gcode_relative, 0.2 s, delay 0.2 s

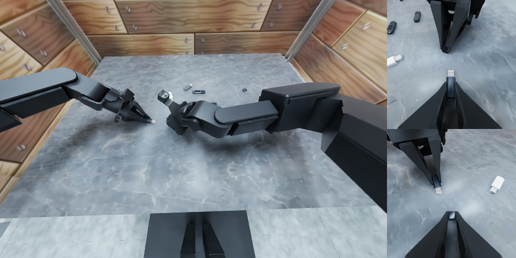R 458 116 14, 37 66 -66, 88 -48 1, 16. L 464 214 13, -12 -74 -67, -98 17 -2, 17. Base. Camera 218 24 367, 49 0 -87, -1 -100 -1

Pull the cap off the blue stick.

T1 G91 G1 X0.0 Y0.0 Z0.0 A0.0 B0.0 C0.0 S28.6
T2 G91 G1 X1.6 Y-0.1 Z0.3 A0.0 B0.0 C0.2 S28.3
